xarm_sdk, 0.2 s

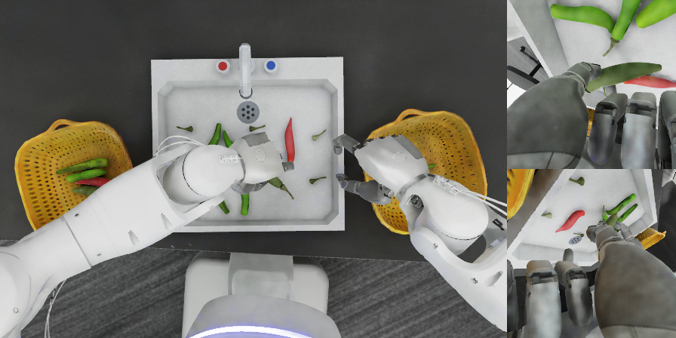R 433 -159 135, -3 38 -93, -100 -8 0, 36, tips -48 -72 198, -45 -114 196, -24 -75 101, -4 -76 95, 16 -83 86. L 406 -30 66, -18 -12 -98, 66 -75 -3, 17, tips -42 80 196, -42 105 195, -21 73 101, -1 75 98, 17 80 87. Camera 435 -1 856, -2 1 -100, 1 -100 -1
right.set_servo_cartesian([433.4, -158.8, 134.7, 179.9, 22.1, -85.3])
right.set_gripper_position(319)
right.move_thumb(-47.8, -71.5, 197.9)
right.move_index(-45.4, -113.9, 196.0)
right.move_middle(-23.8, -74.8, 101.1)
right.move_ring(-3.8, -76.4, 95.0)
right.move_little(16.4, -83.2, 85.9)
left.set_servo_cartesian([405.6, -29.8, 66.4, -178.2, 12.2, 42.1])
left.set_gripper_position(146)
left.move_thumb(-42.4, 80.3, 196.0)
left.move_index(-41.9, 104.8, 195.2)
left.move_middle(-21.0, 73.3, 101.3)
left.move_ring(-0.6, 75.3, 97.6)
left.move_little(16.9, 79.7, 86.7)

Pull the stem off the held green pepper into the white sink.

right.set_servo_cartesian([433.4, -158.9, 134.7, 179.9, 22.0, -85.3])
right.set_gripper_position(339)
right.move_thumb(-47.8, -71.6, 197.9)
right.move_index(-45.3, -113.7, 196.0)
left.set_servo_cartesian([418.2, -14.5, 79.3, -177.6, 12.6, 50.7])
left.set_gripper_position(150)
